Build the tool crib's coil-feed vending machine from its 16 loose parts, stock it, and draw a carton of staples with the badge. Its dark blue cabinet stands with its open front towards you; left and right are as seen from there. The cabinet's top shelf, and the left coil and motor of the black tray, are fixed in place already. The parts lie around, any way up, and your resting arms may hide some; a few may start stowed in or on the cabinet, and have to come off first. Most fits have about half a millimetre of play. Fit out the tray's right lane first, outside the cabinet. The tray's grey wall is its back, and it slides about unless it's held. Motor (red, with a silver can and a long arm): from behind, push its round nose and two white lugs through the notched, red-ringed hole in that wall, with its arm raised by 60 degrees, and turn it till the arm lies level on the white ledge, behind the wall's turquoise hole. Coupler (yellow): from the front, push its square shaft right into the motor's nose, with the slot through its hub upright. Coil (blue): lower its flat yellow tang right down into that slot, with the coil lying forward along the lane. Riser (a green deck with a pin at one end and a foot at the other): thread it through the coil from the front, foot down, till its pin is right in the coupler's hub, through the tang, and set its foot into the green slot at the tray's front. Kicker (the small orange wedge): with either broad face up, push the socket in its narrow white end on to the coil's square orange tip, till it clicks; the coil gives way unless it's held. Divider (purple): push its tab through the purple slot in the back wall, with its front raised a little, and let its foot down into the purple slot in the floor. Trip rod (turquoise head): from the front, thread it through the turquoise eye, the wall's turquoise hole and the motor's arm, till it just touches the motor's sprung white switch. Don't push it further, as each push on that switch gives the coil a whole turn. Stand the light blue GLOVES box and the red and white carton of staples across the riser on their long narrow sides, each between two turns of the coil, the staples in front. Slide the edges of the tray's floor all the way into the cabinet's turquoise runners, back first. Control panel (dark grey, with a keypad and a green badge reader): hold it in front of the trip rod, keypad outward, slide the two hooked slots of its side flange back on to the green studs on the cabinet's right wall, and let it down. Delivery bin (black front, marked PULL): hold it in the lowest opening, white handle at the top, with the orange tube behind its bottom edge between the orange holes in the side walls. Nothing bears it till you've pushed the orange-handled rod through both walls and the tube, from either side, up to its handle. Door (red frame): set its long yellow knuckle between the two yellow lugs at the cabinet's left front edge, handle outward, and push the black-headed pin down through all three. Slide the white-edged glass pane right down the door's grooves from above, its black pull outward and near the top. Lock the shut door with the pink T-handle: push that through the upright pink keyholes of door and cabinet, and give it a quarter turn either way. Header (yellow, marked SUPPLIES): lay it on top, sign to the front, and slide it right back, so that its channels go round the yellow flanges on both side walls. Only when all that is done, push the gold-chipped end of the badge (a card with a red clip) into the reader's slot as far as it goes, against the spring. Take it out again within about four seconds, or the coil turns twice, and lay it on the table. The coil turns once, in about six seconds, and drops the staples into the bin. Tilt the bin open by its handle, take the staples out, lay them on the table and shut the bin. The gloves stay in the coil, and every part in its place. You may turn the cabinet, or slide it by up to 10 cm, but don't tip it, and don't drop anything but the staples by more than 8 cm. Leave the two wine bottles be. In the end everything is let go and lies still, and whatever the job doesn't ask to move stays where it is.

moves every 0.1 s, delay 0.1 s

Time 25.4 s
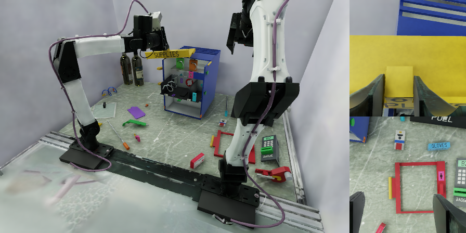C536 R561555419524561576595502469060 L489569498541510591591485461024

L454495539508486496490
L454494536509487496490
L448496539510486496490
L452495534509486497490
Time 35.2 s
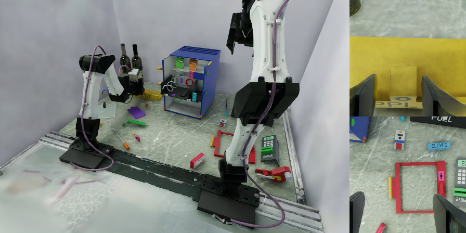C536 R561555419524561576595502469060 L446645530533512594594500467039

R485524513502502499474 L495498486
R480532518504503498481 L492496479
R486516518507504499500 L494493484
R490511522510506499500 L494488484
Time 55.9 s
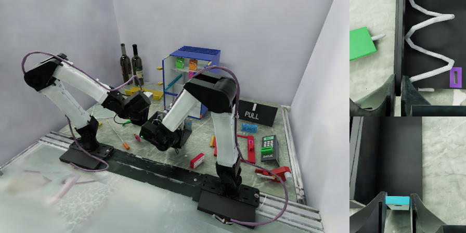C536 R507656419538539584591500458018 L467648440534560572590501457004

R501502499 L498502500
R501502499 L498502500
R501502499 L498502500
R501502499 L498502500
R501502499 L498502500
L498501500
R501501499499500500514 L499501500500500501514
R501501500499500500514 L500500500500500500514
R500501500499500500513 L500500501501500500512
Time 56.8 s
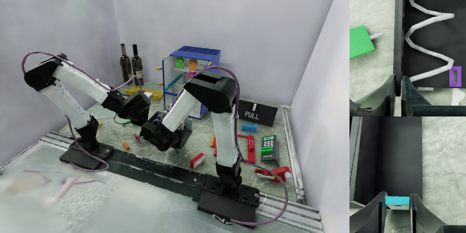C536 R507657419538541583591502458024 L467649439534561571590499457010

R504496501501500496500 L498498503
R506495502501500494500 L496497504504499502500
R506495501501499494500 L496496505504499503500
R506495502501499494500 L496496505504499503500
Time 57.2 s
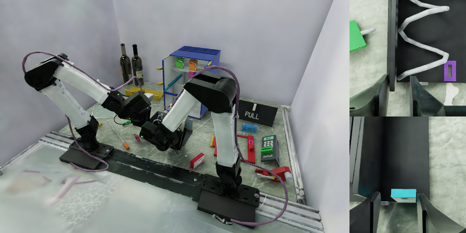C536 R506658419536543582590505457031 L468650438536562569590496456017

R506495502501500495500 L496495505504499503500
R505496501501500495500 L496495505504499503500
R504496501501500496500 L496496505504499503500
R503496501502500497500 L496496504503499503500
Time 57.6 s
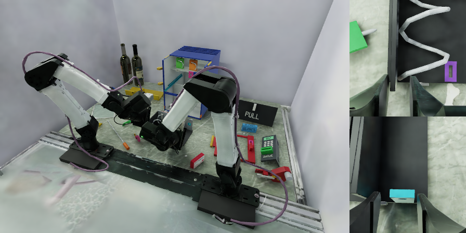C536 R506658419537543582591503458031 L468649438536562570590497457017

R502496502 L498497503502500502500
R501497502 L499497501
R500498501 L502497501
L503497500
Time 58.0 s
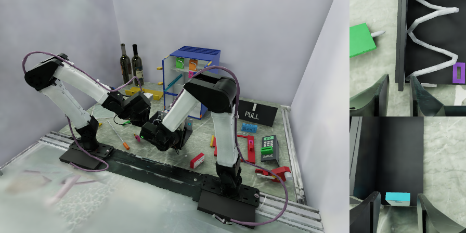C536 R507657419538541583591501458031 L466649439533561572590501457017

L503497500
L503498500
L502499500
hold
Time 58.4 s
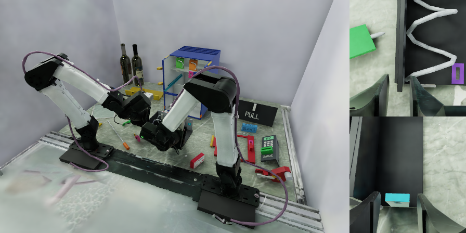C536 R507657419538540583591501458031 L467649439534561572590501457017

hold
L502499499
L502499499
L502499499
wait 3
L498492492
L495485485
R496494492 L490479480
R492489483 L483478480
R489483480499499500500 L472479496498496503500
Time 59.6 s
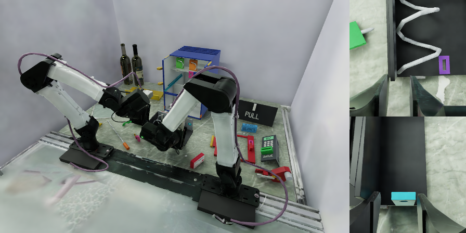C536 R507656418538541583591501458031 L468643434539560570588497453017

R489480480 L464478511497494505500
R495481484499499499500 L461479520496494506500
R499473496496493498500 L458475525494496507500
R498465508493486497500 L457473524492500509500
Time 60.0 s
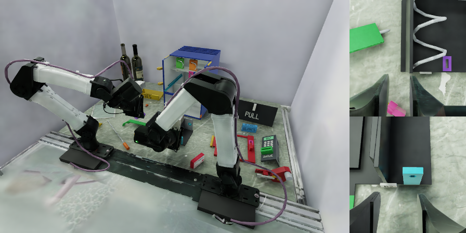C536 R503652414537541583591500460031 L461632437538560571591491459017

R496462517490479497500 L466484515493502510500
R495469521488475495500 L480496503494505510500
R493482521486472492506 L492512492494508510500
R488489521485469491506 L495516492495506509500
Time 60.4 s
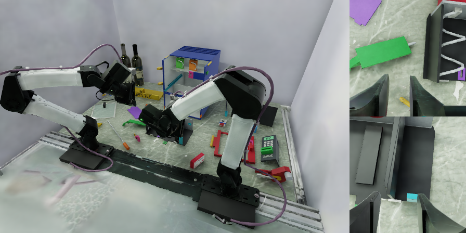C536 R504638419526545586596499472031 L453623444535562570592490463017

R485492521485467492500 L496512495497504507500
R483491521486466494500 L497510496497502506500
R481490522487465496500 L497508497498501504500
R477487523488465498500 L498506499
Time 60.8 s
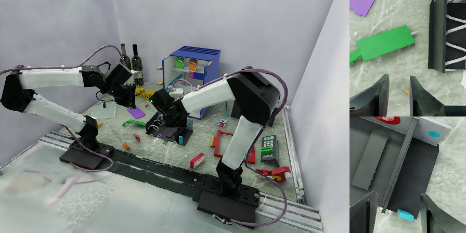C536 R505636425512556582599487494036 L452625442534567566591494459017

R474483526489465500500 L498503500
R472482526490464501500
R474488525490464500500
R476496521488464499500
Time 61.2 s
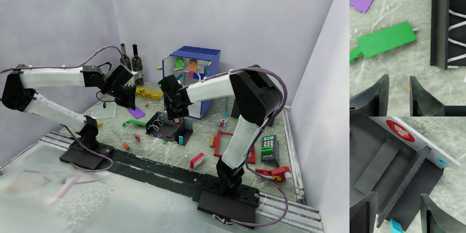C536 R503632433495565576597485519036 L452626442533568565591496458017

R478500519487464498500
R478499519488464499500
R478499519489465500500
R479501519489465500500
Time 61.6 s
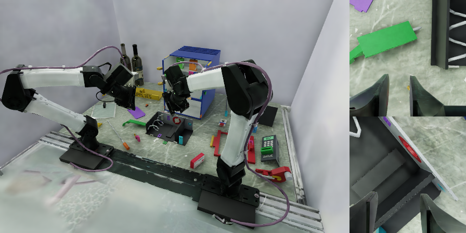C536 R501632441480574564588485545036 L452627442533568565591496458017

R480504518489465501500
R481506518489465501500
R482509517488465501500
R482510515489467502500
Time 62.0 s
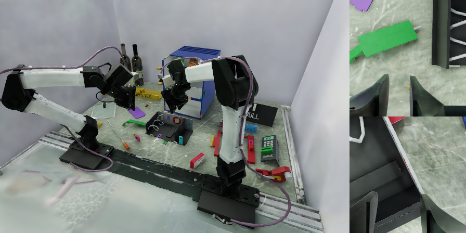C536 R500634448470582548574489566036 L452627442533568565591496458017

R483508509492473503500
R485509503493477504500
R486507501495481505500
R486505505496483506500
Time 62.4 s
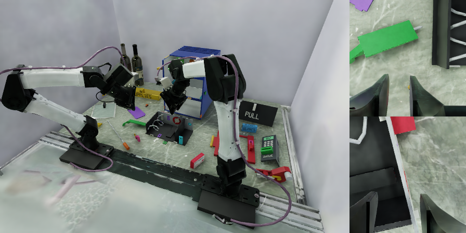C536 R498639452464587533559494581036 L451627442533568565591496459017

R487505506497486506500
R487505506497487506500
R487504506498488506500
R487504506498488506500
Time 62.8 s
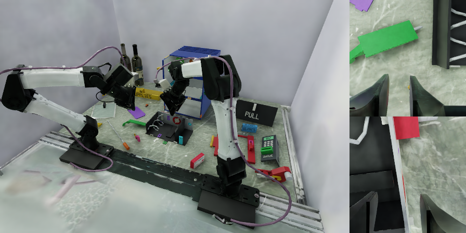C536 R498641453463589526552496586036 L451627442533568565591496459017

R488503505498489507500
R488500504499491507500
R488498503499493507500
R488496502500494507500
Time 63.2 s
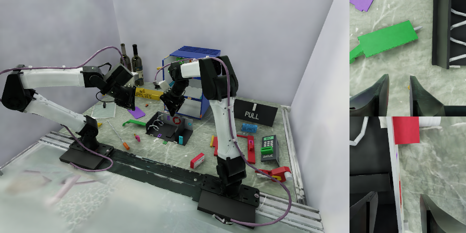C536 R498643454463590522547498588036 L452627442533568565591496459017

R487496503500495508500
R487497502500495508500
R487497502500495508500
R488497502500495507500
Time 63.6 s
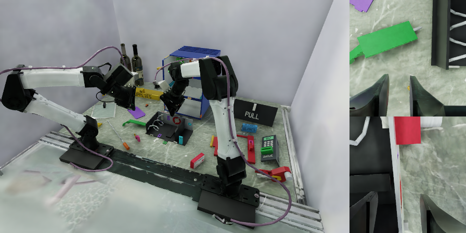C536 R497643454461590522546498589036 L452627442533568566591496459017

R491497503501497506500
R493497503501498504500
R496498502501499503500
R497499502
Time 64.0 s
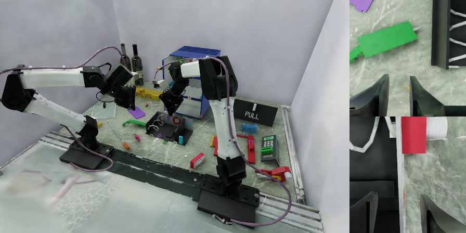C536 R495643454457588520543501590036 L452627442533568566591496459017

R499499502
hold
hold
hold
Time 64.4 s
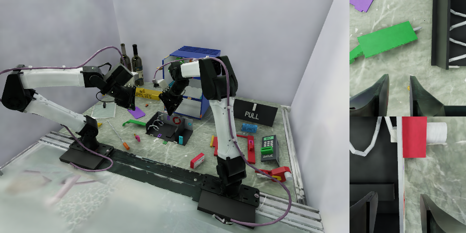C536 R494642455455587520543501590036 L452627442533568566591496459017

R498508502
R496514503501499499500
R495518503
R494519501
R495518499
R496518498
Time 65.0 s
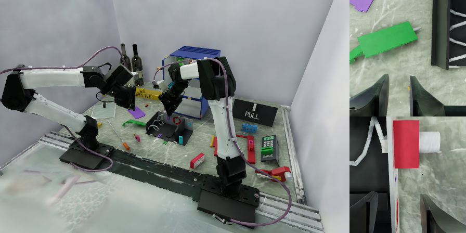C536 R493645458454586522543499590036 L452627442533568566591496459017

R497516495
R496516493
R496516493
R495517492
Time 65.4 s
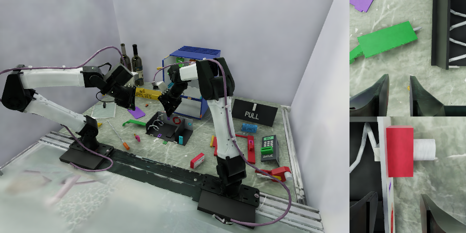C536 R493647459454586523543499590036 L452627442533568566591496459017

R494518492497500498500
R495516491497500498500
R496513490497500498500
R497511489497500498500
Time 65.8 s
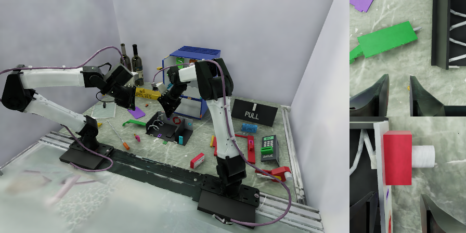C536 R492649460454586523542498591036 L452627442533568566591496459017

R498510489497500498500
R498510489497500498500
R498510488497500498500
R498509489497500498500
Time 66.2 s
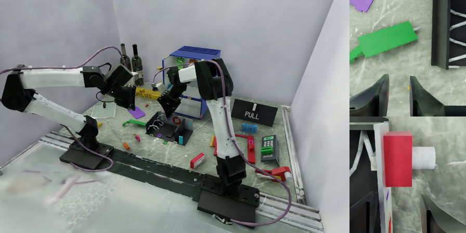C536 R492650459454586523542499591036 L452627442533568566591496459017

R499505493
hold
R503500501
R503500501
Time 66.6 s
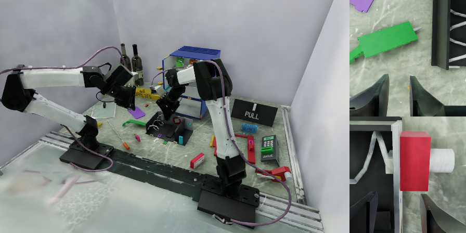C536 R490652457455587520541500591036 L452627442533568566591496459017

R503500501
R502500501
hold
hold
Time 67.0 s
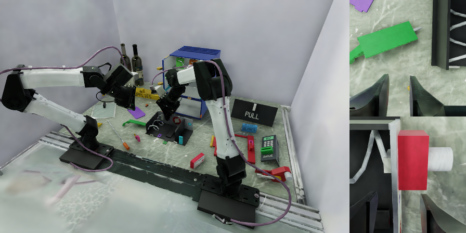C536 R491652457455587521542500591036 L452627442533568566591496459017

hold
R501499500500500500464
R501500500500500500464
R500499500500500500477
hold
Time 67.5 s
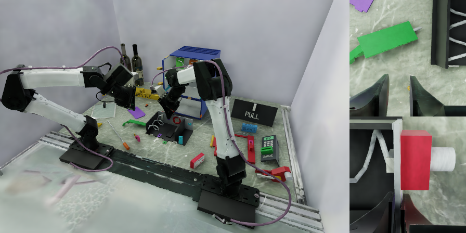C536 R491652457455587521542500591004 L452627442533568566591496459017

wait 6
R505494500500507500497
R510487501500514500497
R515487500500522500497
R518487500500527500497
R521487500501531500497
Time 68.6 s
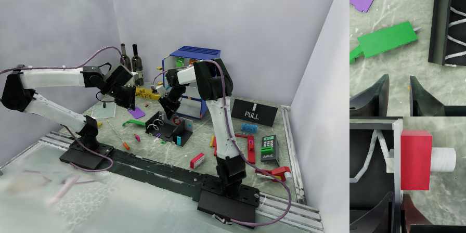C536 R492652456457587523551502586004 L452627442533568566591496459017

R522487502502532501497
R522487503503533501497
R523487503503534501497
R523487503504534501497
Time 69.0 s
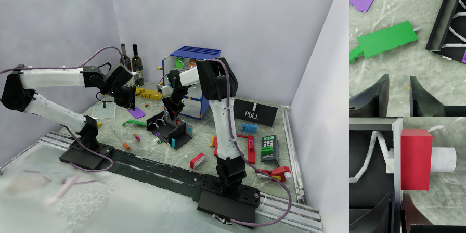C536 R497652454466589532571502570004 L452627442533568566591496459017

R522486502504534501497
R521486501504534501497
R520487500504534502497
R519486499505534502497
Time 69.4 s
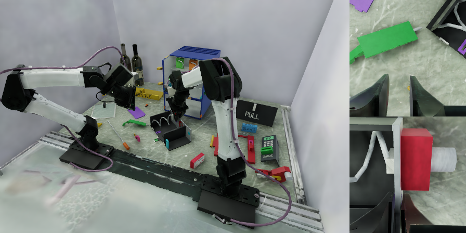C536 R503652453478589540589501546004 L452627442533568566591496459017

R518486497505534502497
R516486495505533502497
R515486494505533502497
R514486493506533501497
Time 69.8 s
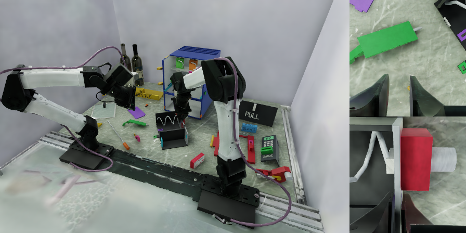C536 R508652450492589544598500518004 L452627442533568566591496459017

R512486491505533501497
R510486489505533501497
R509487488505533501497
R509488486505533500497
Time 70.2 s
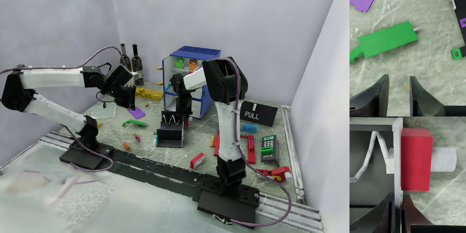C536 R512652447505589545599500489004 L452627442533568566591496459017

R509488486505532500497
R507488490505524500497
R508490491505522499497
R507491492505520499497
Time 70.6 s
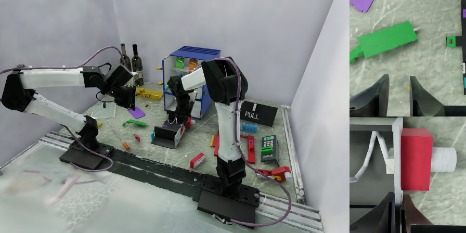C536 R514652443517589542593500464004 L452627442533568566591496459017

R507492491505519499497
R506492494505514498497
R505494496504511498497
R504497498504507498497
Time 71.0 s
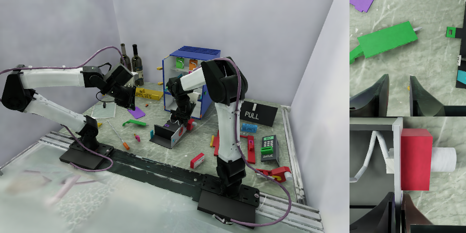C536 R515652441523589540587500450004 L452627442533568566591496459017

R503500498504506498497
R503501499504505498497
R502501499503504498497
R502501499503503498497
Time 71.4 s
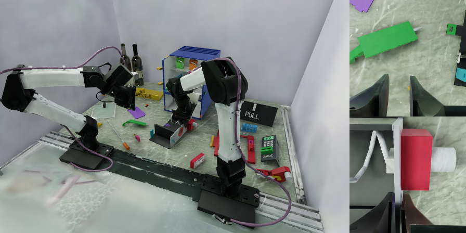C536 R515652440524588540585501447004 L452627442533568566591496459017

R502501499503503498497
R502501499503503498497
R502501499503503498497
R502501499502502499497
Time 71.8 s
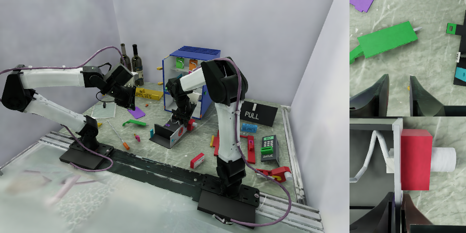C536 R515652440525588541585501447004 L452627442533568566591496459017

R502501499
R502501499
hold
hold
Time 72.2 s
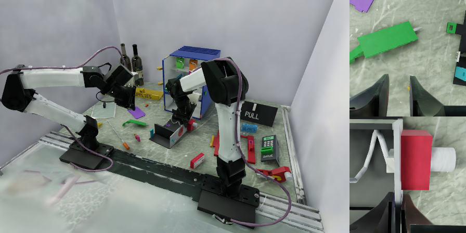C536 R515652440526587542584501446004 L452627442533568566591496459017

R501501500500501499514
R502501500500501499512
R502501500499500499510
R500499501
